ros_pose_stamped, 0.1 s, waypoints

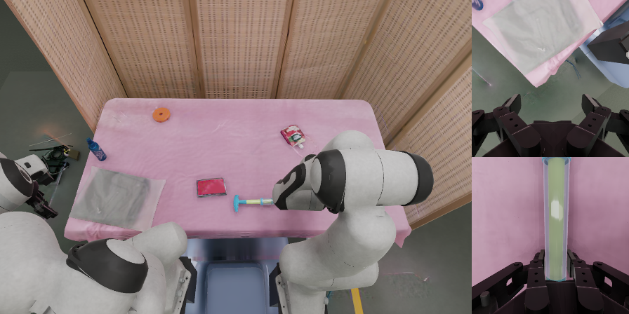R 313 -245 23, 0 1 -100, -100 -7 0, 26. L 149 594 288, 1 0 -100, -66 -75 -1, 85. Camera -147 2 1131, 51 1 -86, 4 -100 2
right_pose: {position: {x: 0.3126, y: -0.2452, z: 0.0228}, orientation: {x: -0.731, y: 0.683, z: 0.003, w: 0.001}}
right_gripper: {position: 0.0264}
left_pose: {position: {x: 0.1488, y: 0.5939, z: 0.2882}, orientation: {x: -0.935, y: 0.355, z: -0.007, w: 0.000}}
left_gripper: {position: 0.0847}

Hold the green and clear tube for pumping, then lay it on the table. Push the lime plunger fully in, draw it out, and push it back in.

right_pose: {position: {x: 0.3126, y: -0.2449, z: 0.0228}, orientation: {x: -0.730, y: 0.684, z: 0.003, w: 0.002}}
right_gripper: {position: 0.0002}
left_pose: {position: {x: 0.1403, y: 0.6062, z: 0.2881}, orientation: {x: -0.936, y: 0.352, z: 0.002, w: -0.002}}
left_gripper: {position: 0.0849}
